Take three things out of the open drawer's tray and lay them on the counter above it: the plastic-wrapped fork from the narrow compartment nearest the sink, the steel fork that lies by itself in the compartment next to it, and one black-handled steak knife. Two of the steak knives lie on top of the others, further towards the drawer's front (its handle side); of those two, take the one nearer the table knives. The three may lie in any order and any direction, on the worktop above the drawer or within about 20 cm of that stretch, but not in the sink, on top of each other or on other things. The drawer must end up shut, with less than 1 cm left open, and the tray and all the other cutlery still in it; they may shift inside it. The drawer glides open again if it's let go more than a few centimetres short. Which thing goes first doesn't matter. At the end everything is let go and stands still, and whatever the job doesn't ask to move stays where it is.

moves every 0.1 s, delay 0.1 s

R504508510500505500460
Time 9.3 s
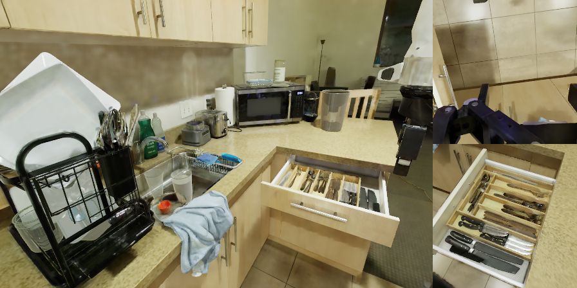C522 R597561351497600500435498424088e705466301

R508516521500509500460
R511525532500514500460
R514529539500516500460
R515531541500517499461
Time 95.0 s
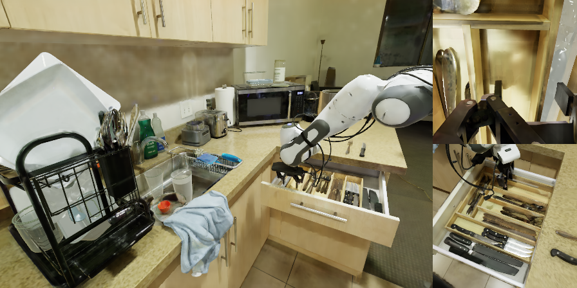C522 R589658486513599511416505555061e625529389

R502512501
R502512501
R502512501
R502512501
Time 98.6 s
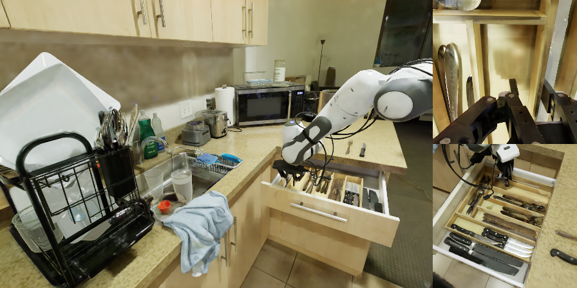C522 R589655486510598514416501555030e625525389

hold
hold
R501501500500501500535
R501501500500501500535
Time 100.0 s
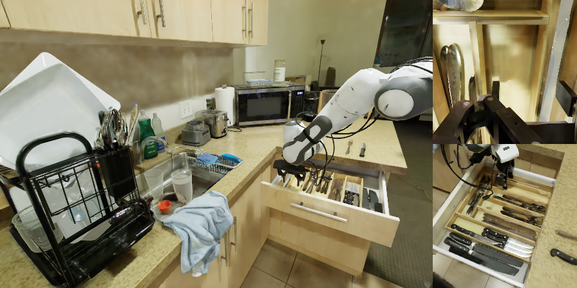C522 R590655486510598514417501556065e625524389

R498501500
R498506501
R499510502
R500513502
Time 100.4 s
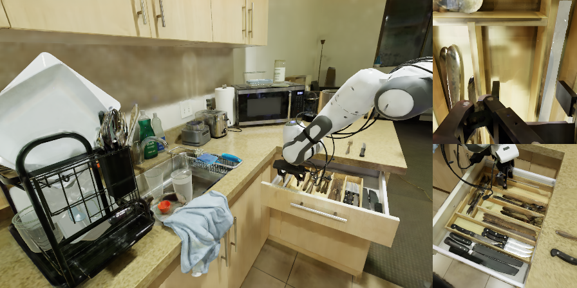C522 R590655486510599514417500556065e625524389

R500515503
R500517503
R500517503
R500516504
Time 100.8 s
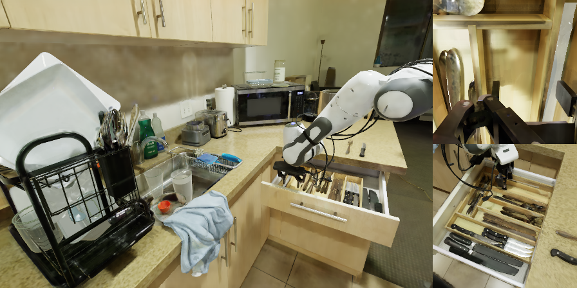C522 R590657485510599513417500556065e625525389

R500513504
R500510504
R500509503499500497500
R500509502498500495500
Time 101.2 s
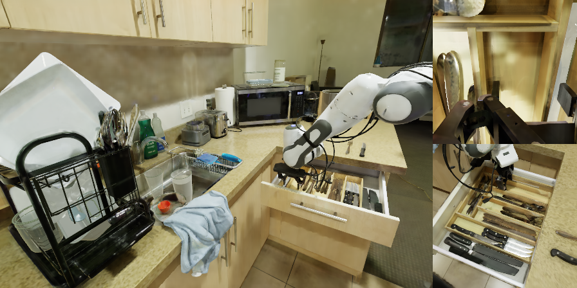C522 R590659485510599514417500556065e625527389

R501509502497500495500
R502508502498500495500
R503507502499501495500
R504506502500501496500
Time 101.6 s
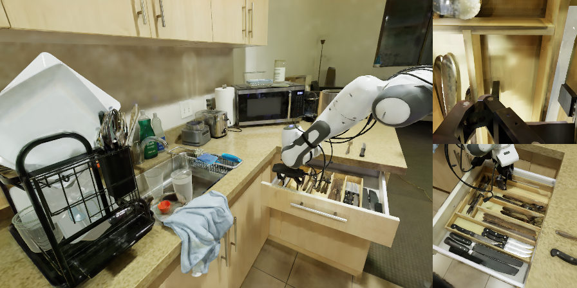C522 R589660485511599512417503555065e625529390

R504505502500501496500
R503504502500500497500
R502503501
hold
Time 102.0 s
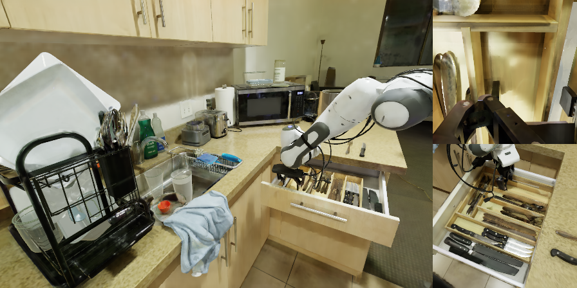C522 R590661486513599511417505556065e625531390

R501502500
R500502500
R500502500
R500502500
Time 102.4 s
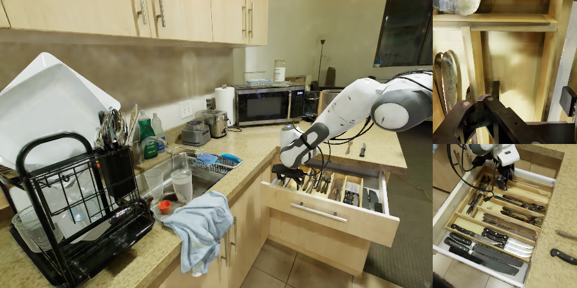C522 R590661486514598511417505556065e625531389

R500502500
R500502500
R500502500
R500502500
R499502500500500500487
R498501501500500500487
R498500501500500500476
R499498497500500500486e499497499
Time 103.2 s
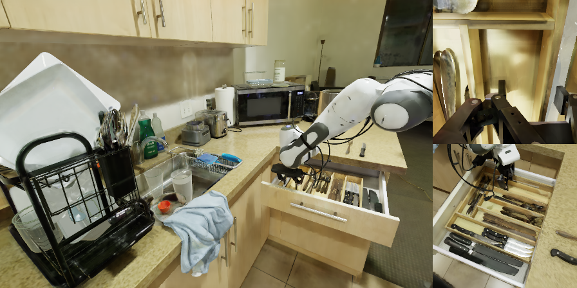C522 R590660486514598512417505556053e624531389

R501498496500500500487
R505501494
R508501494
R508501494
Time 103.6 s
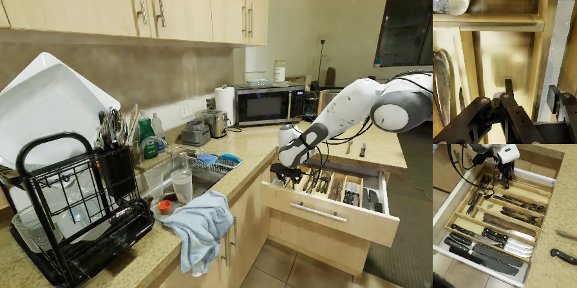C522 R588660487514598513417505556039e624532389

R508501494
R508501494
R508501494
R508501494
R508501494
R508501494
R508501494
R508501494
R508501494
R508501494
R508501494
R507497494
R506494495
R505491495498501498493
R505487496497501498493
R504484496496501496491
R506483495495502494500
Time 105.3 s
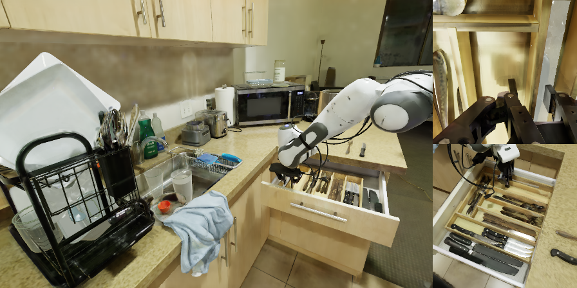C522 R587659487514598513417504556032e624532389

R506480496494502492493
R507480497493502491500
R507482498494502491494
R509485499494502492500
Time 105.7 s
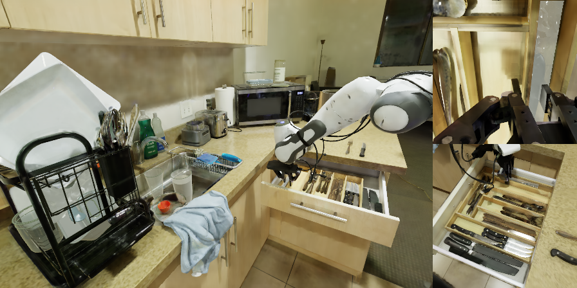C522 R586655487518598509418510556025e624532389

R509488499496501493500
R510490499496501494500
R510492499497501496500
R510492499497501496500
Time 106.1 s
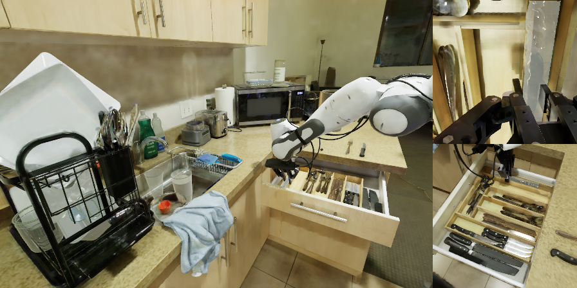C522 R586653487521597507419514556022e623534389

R510492499498501497500
R510493499498501497500
R510493499498501497500
R510493498498501497500
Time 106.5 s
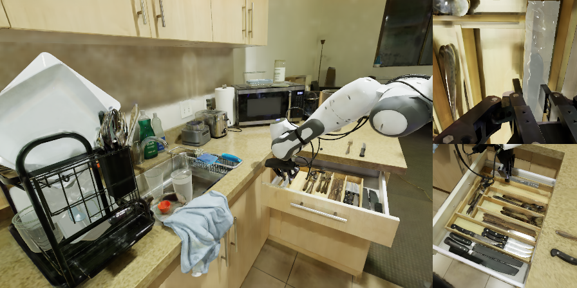C522 R586653487522597506419514557022e623534389

R509494498498501497500
R509494498498500497500
R509494498498500497500
R509495498498500497500
R509495498498500497500
R509495498498500497500
R509495498498500497500
R509495498498501497500
R509495498498501497500
R509495498498501497500
R509490498498500497500
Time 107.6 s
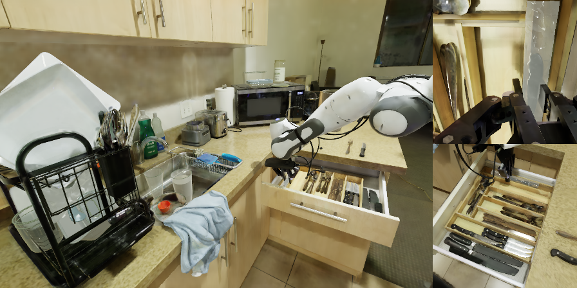C522 R586652487522597506419515557022e624534389

R509486498498500498500
R509486497498500498500
R509487497498500498500
R506488497498500498478
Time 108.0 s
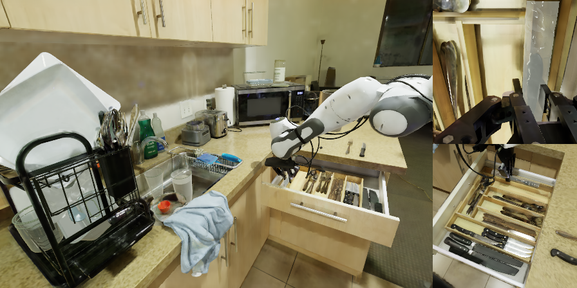C522 R586652488522597507419515557022e624534389

R503489498498500498478
R502490498497500498480
R503493498497501497489
R503495498497501498489
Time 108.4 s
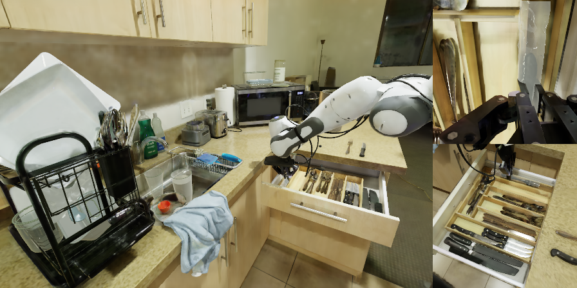C522 R586650488523597507419515557011e624534389

R503496499498501499489
R503497499
R503497499
R503497499
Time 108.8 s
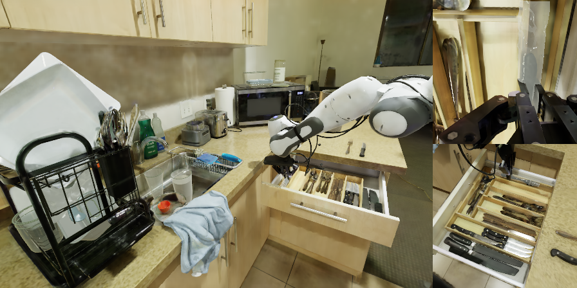C522 R586649488524597506419516556011e624535389

R503497500
R502497500
R502498500
hold
R494498502
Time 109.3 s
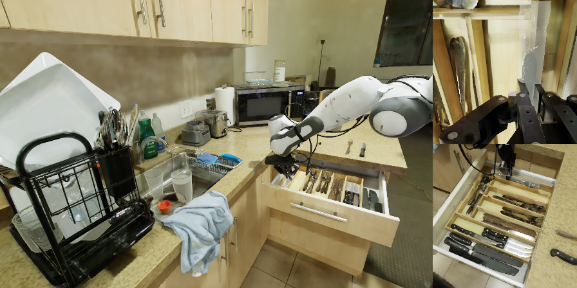C522 R588649487526597504420519558011e624535389

R491498501
R491499501
R492499500
R494500500
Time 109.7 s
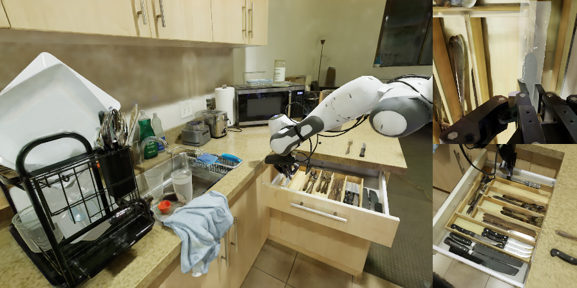C522 R587649488525597504420518558011e624535389

R497501500
R498501501
hold
hold
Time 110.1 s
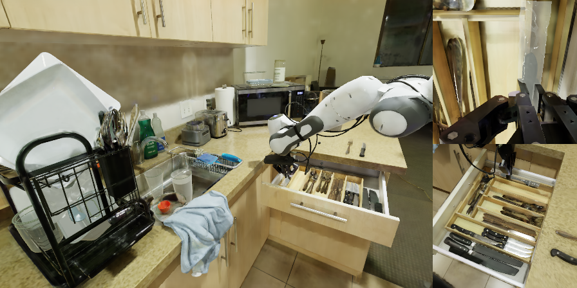C522 R586649488524597504420518557011e624535389

hold
R499490499501499502490
R498478498502499504490
R500465493503498505490
R503455487503498506490
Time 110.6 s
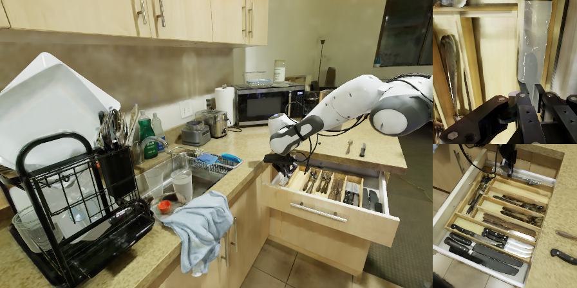C522 R585647490522597508419514557011e624532389

R508442479502498507490
R514434473502498508490
R517438470501498507490
R518446469500498506490
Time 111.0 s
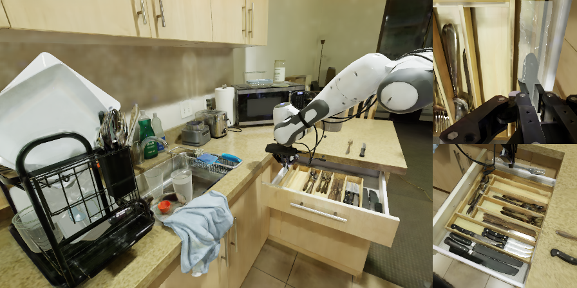C522 R584632490515598514417504556011e624517386

R515465471499499504490
R511482475499499503490
R508494481
R506499486
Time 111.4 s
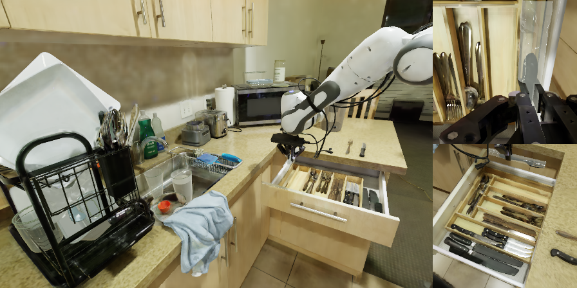C522 R587622486511598516417500556011e627503381

R505499489
R504497492
R503495494
R502495496
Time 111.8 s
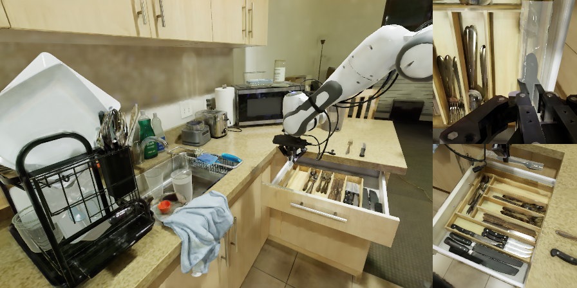C522 R588622484511598515417500555011e627501380

R501496497
R500499499
hold
R500502501
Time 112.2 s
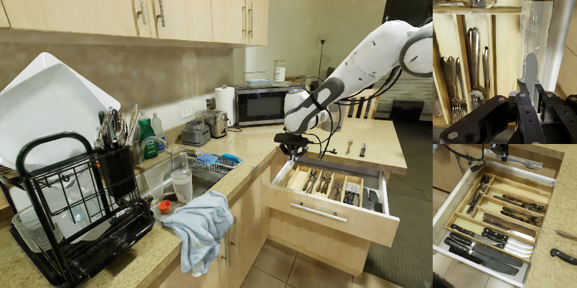C522 R588621482510598514417500555011e628499379

R500502502
R500502503
R500501503
R500501503
R500501503
R499502502
R499502502
R499502502
R499502502
R499501502
R499501502
R499500502
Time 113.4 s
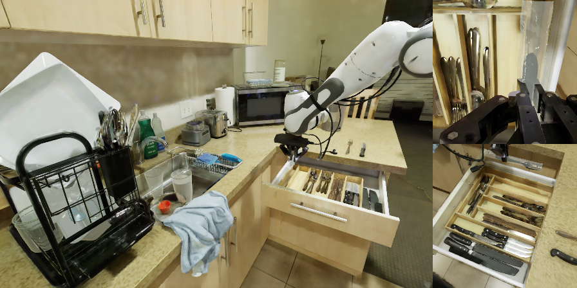C522 R589621482510598515417500555011e627499379

hold
hold
hold
hold
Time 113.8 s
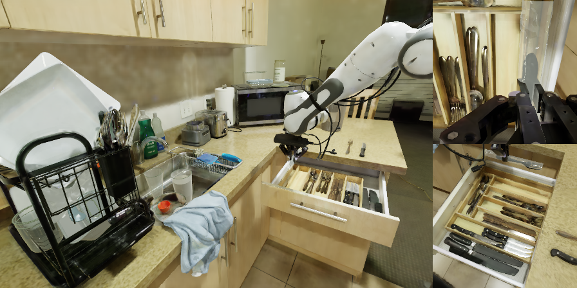C522 R588621483510598515417500555011e627499380

hold
R512490501
R523479502
R540468507
R552459509
R556465510
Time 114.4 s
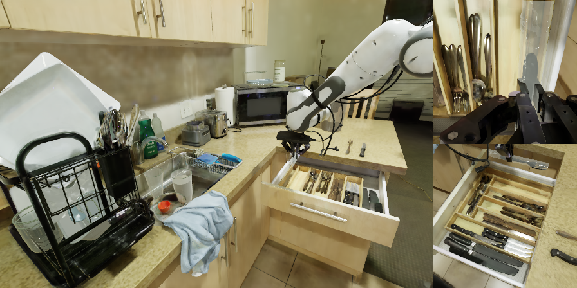C522 R594617487511598517417500555011e629498380

R554474509496500501490
R549485508496500501490
R532492501496499501490
R529497503496499501490
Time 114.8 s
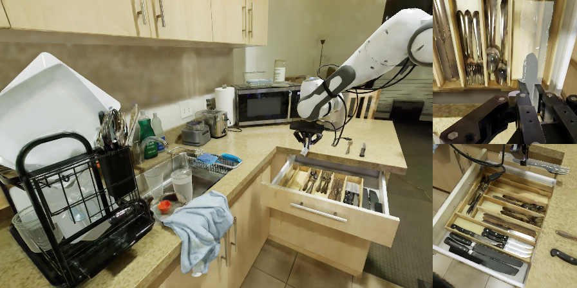C522 R610610495511598517417499556011e636494382

R529498507496499501490
R534498513497499501490
R527498511497500501490
R528499515497500501490
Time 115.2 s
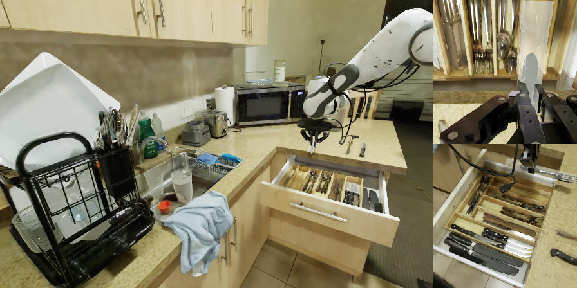C522 R620609499511598517417499556011e639494384

R528501517497499501490
R532502521497499501490
R524503516497499501490
R526503518497499501490
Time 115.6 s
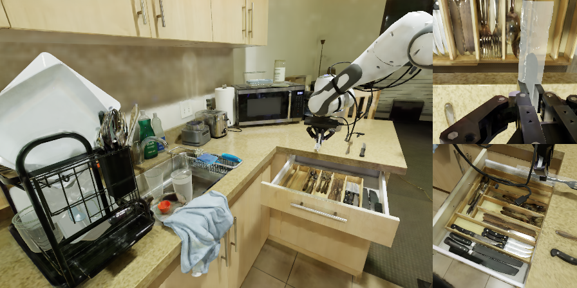C522 R630609505511598517417500556011e643496387

R527503520497499501490
R531502523497500501490
R525502518497500501490
R526502520
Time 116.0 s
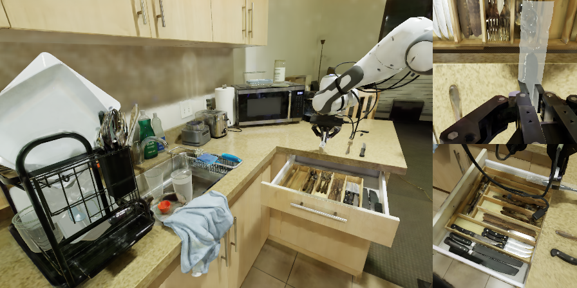C522 R639609511511598517417500556011e646499391

R528503521499499501490
R532502525
R525503519
R527503520500500500490
